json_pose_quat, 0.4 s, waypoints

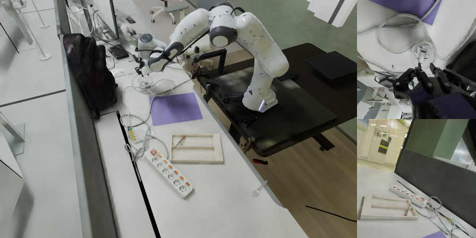R 560 -485 132, 2 -35 -94, 100 6 0, 37. Camera 826 691 1018, -26 -60 -75, -92 40 0
{"arm": {"position": [0.560, -0.485, 0.132], "rotation": [0.130, 0.676, 0.715, -0.123], "gripper": 0.037}}

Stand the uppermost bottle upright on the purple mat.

{"arm": {"position": [0.557, -0.481, 0.098], "rotation": [0.148, 0.717, 0.654, -0.190]}}
